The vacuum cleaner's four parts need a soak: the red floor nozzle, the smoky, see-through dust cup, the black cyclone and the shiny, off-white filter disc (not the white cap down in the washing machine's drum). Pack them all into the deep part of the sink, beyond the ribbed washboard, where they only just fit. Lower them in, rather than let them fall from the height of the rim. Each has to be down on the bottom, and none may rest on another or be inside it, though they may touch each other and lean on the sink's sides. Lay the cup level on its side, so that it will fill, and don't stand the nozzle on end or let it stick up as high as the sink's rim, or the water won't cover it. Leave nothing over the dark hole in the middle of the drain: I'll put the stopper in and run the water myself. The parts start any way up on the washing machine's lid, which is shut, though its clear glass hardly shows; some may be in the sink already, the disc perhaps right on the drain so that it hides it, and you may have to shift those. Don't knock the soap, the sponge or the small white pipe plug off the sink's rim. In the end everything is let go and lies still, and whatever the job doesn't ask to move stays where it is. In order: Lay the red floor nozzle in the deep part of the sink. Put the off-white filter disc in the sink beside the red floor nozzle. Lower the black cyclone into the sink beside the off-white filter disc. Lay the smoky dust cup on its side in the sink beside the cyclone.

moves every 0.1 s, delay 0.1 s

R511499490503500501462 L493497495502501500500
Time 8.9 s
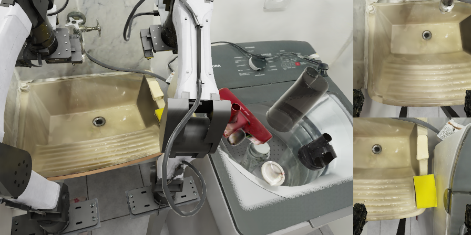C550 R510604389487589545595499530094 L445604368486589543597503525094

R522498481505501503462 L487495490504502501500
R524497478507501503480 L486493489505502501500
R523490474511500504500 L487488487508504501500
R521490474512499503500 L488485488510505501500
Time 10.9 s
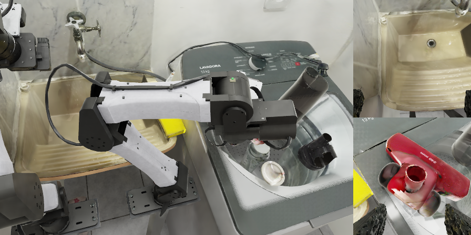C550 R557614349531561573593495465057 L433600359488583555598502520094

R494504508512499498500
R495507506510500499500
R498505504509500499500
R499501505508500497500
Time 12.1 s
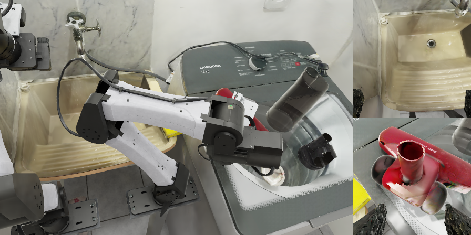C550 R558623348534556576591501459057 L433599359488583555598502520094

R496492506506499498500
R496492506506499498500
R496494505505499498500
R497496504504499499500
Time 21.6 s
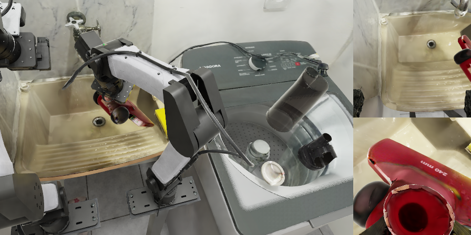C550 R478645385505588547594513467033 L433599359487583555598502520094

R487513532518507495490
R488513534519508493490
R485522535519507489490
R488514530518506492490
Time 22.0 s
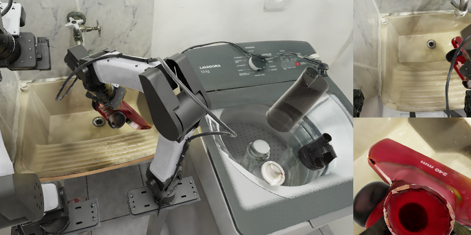C550 R475656388514587548594503467033 L433599359487583555598502520094

R489511532518507492490
R489510536518508490490
R487515538517507488490
R485517540516507486490
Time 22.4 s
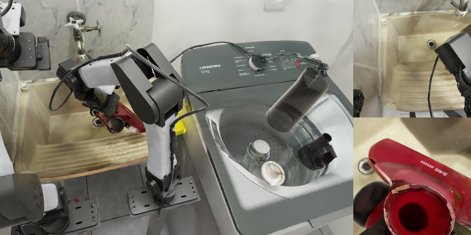C550 R472667391526584547593490465033 L433599359487583555598502520094

R485513541516507486490
R486509542516507486490
R494500531515506489490
R502497524512504488490
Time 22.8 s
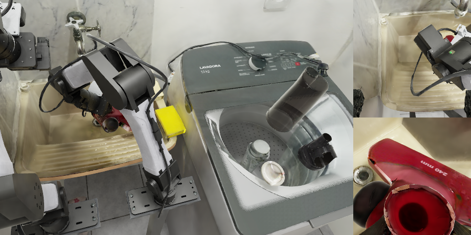C550 R466677399537580547590482461033 L433599359487583555598502520094

R505496521511504488490
R502499522510503488490
R503501521510503489490
R506498519509503489490
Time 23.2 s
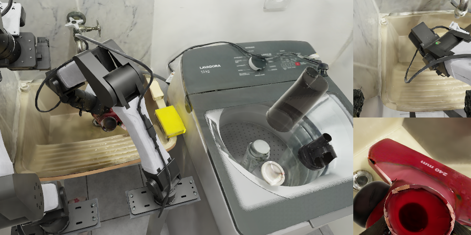C550 R464681402542578546589476460033 L433599359487583555598502520094

R507495518510503489490
R506494518510502490490
R507494517510502490490
R507495517510502490490
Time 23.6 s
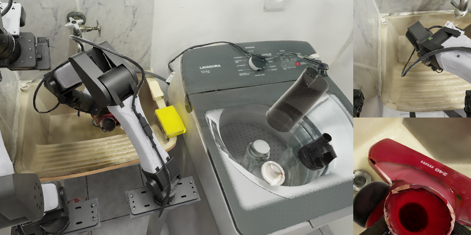C550 R463684404545577545587473460033 L433599359487583555598502520094

R508494517510502490490
R509492516511501491490
R510489515511501491490
R510488514511501492490
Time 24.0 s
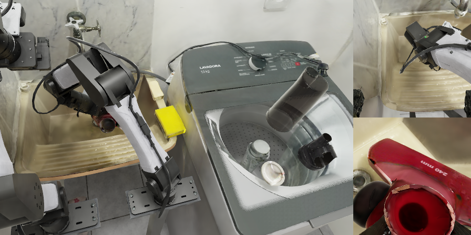C550 R462686405547577544587471460033 L433599359487583555598502520094

R510488514511501492490
R509488514511501492490
R509488514511501492490
R508489514510501493490
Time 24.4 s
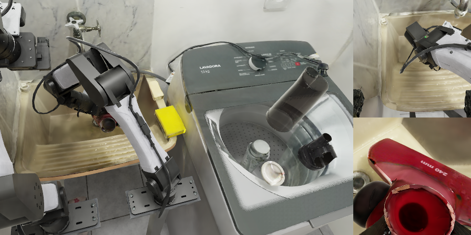C550 R463686405548576545586470459033 L433599359487583555598502520094

R508490512509501494490
R507491509507500495490
R506492507505500496490
R504495505504500497490
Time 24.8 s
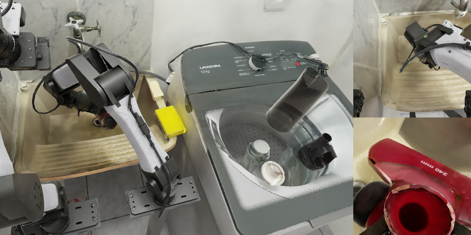C550 R464684407551571549585469457033 L433599359487583555598502520094

R503497503
R501498502
hold
hold
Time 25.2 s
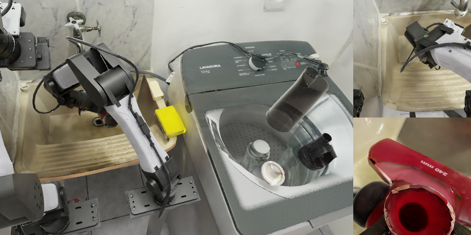C550 R465683408552569551584469456033 L433599359487583555598502520094

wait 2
R501513507498502494490
R503526515498505488490
R504525513498504488490
R511528509496503487490
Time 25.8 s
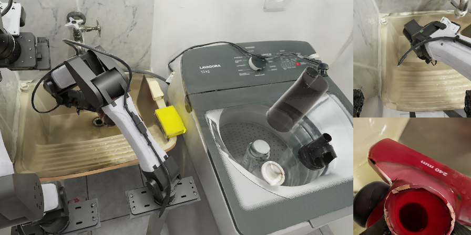C550 R463688412557566549581465454033 L433599359487583555598502520094

R513523506494502487490
R508523511495501489490
R507516507496501492490
R510513503496500493490
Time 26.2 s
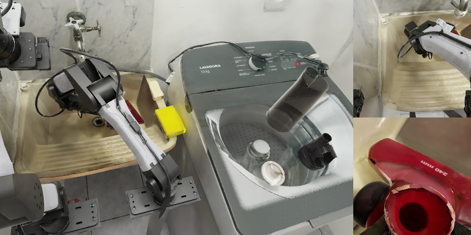C550 R465698416564562545576455453033 L433599359487583555598502520094

R509509504497499495490
R507510507498499497490
R507511507498499497490
R504510506
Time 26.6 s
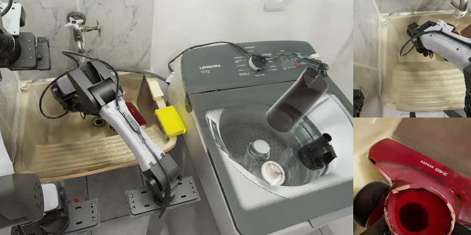C550 R468701418567560543574452452033 L433599359487583555598502520094

R502509506
R500508506500498500490
R500508507
R500509508
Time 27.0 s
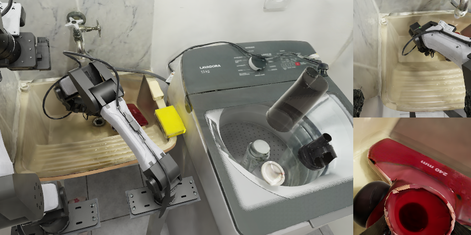C550 R470703419568560542573451452033 L433599359487583555598502520094

R500510508500499501490
R499509506
R498507504
R498506502
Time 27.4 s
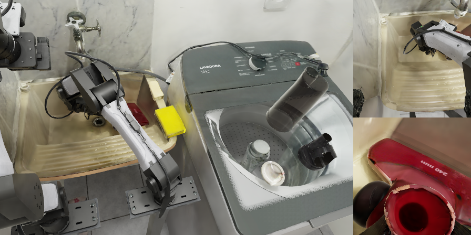C550 R471704420568559542572451451033 L433599359487583555598502520094

R497506501
R497506501
R497506501
R498506501
R498506500
R498506500
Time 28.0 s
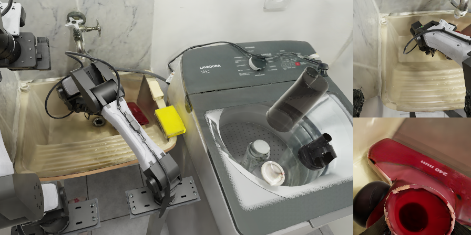C550 R470705421568559543573451452033 L433599359487583555598502520094

R499505498
R499505499
R499505499
R499505499
R499505499
R499505499
R499505499
R499505499
R499505499
R499505499
R499505499499500501540
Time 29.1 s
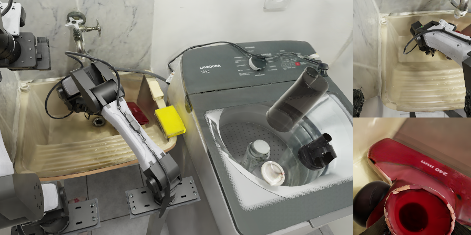C550 R470705421568559543573451453033 L433599359487583555598502520094

R499504499499500501540
R499504499500501501540
R500497498501501500525
R500494499501502500519
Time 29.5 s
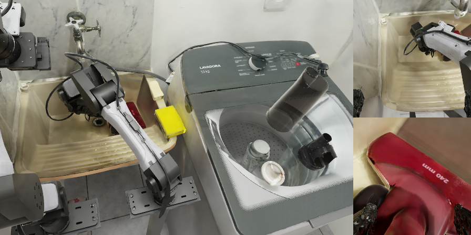C550 R470708421567560543574451454080 L433599359487583555598502520094

R500493499501501500509
R500493499
R501494499
R501494499
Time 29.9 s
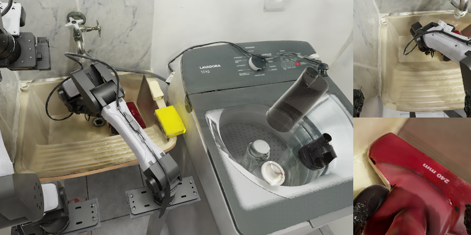C550 R470708421567561543574451454093 L433599359487583555598502520094

R501494499
R501494499
R493487493501502500500
R485481487501503501500
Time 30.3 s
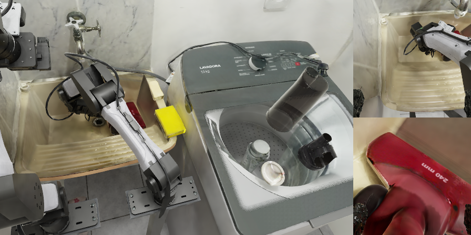C550 R470707421568560542573451453093 L433599359487583555598502520094

R476475479499503504500
R470474470496501507500
R474478470494500506500
R489474469495501508500
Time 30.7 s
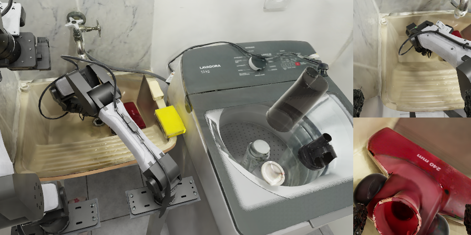C550 R465703416567562540573452452093 L433599359487583555598502520094

R506472467495502509500
R517472463494503510500
R505481479499502511500
R503485483501502513500
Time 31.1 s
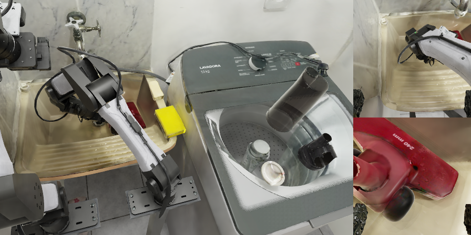C550 R469695404566567533573450454093 L433599359487583555598502520094

R508488481501502513500
R517486473499502512500
R507487484501501512500
R506486488502502513500
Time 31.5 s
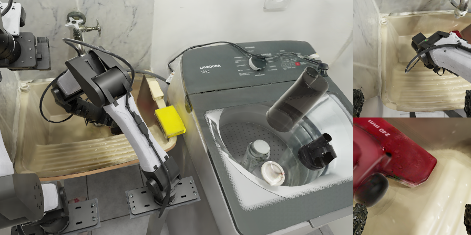C550 R476690395563572530575453454093 L433599359487583555598502520094

R511486486502502512500
R520483479500503511500
R513485487501502510500
R517478486502503511500
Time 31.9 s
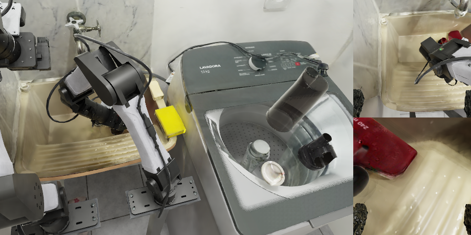C550 R482685389559576527577458452093 L433599359487583555598502520094

R526473481503504511500
R538463476502506511500
R539456478504507511500
R541455480503507509500
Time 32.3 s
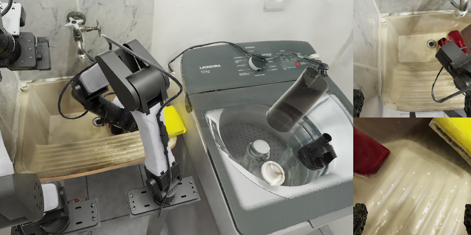C550 R492674383554580527577467445093 L433599359487583555598502520094

R546456475501507506500
R550458473499507505500
R552459471498506504500
R553462470497506503500
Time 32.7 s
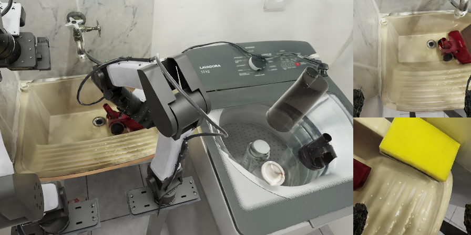C550 R506658378548583528572480434093 L433599359487583555598502520094

R554465469496506503500
R548473470495505503500
R542479472494503502500
R535483476494501502500
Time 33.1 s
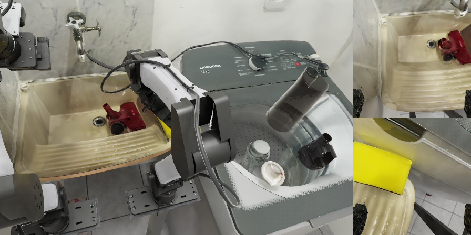C550 R524645371548585524563486423093 L433599359487583555598502520094

R533484479496501503500
R533483481498502504500
R532481484501502504500
R531481486502502503500
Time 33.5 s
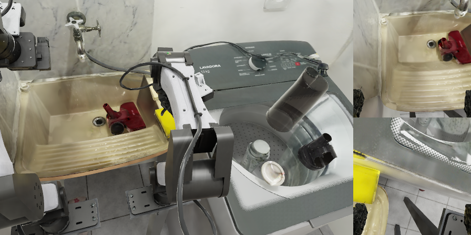C550 R537641362548586515554485417093 L433599359487583555598502520094

R531482488504502502500
R531483489504502502500
R532484490506502501500
R533484493508502500500
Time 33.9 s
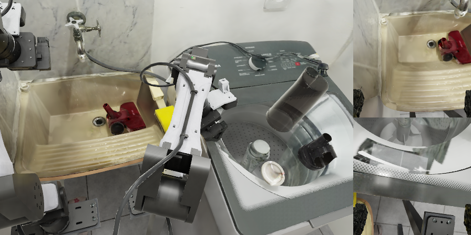C550 R549636354548587509541486410093 L433599359487583555598502520094

R534484495510502498500
R536483497513501496500
R539481499515501493500
R542480500516501491500
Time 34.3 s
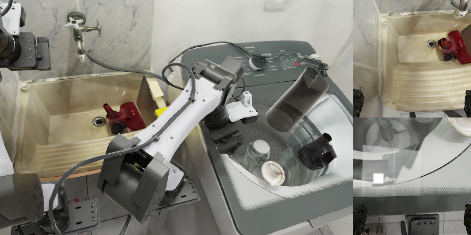C550 R559635343546589502527489404093 L433599359487583555598502520094

R542480499516501488500
R541481499515500487500
R538482500514499485500
R533484503512497486500
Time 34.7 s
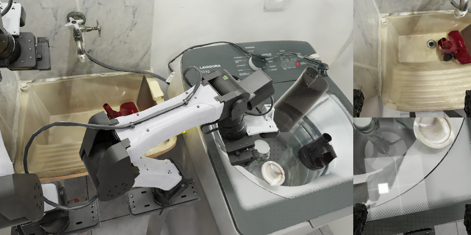C550 R568633335549587504512497401093 L433599359487583555598502520094

R528487504509497487500
R524488503507497488500
R522489503505498488500
R521489503505498488500
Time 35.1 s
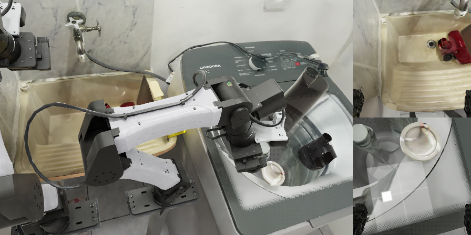C550 R572632331552585505506502400093 L433599359487583555598502520094

R520489503504498488500
R520488502504499488500
R520488502504499488500
R520489502504499488500
